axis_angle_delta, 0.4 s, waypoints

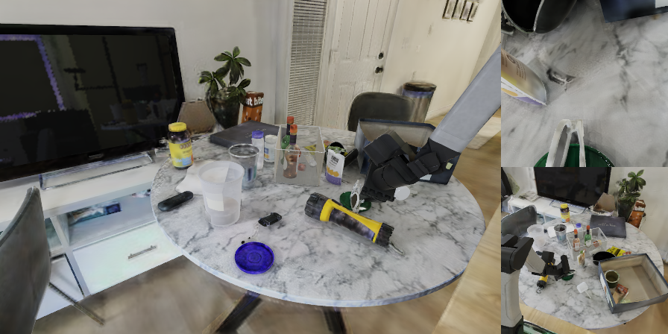R 409 -8 25, 59 -50 -64, -78 -56 -29, 11. Camera 161 615 433, 68 -57 -46, -64 -76 0

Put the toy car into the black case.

position: -3.5 3.3 4.8; rotation: -0.21 0.02 0.98 3.6; gripper: 1.2
